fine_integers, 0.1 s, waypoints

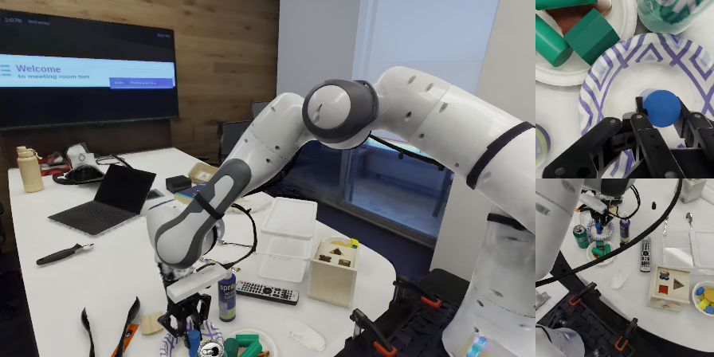R 498 344 49, -35 -1 -94, -6 100 1, 28. Camera -31 578 669, 71 -62 -33, -65 -76 3
49770,34365,4910,879,-27871,9,2829

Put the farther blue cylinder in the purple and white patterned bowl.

50066,34354,4673,950,-28085,99,0
